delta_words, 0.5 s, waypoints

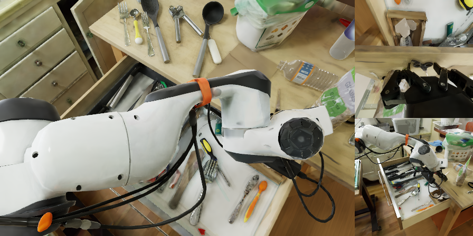R 306 624 301, 32 82 48, -83 0 56, 73. Camera 850, 0 89 45, 100 0 0

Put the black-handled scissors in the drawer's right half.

R right 3 up 4 away 11 tipaway 2 ccw 1 tipright 1 close 1
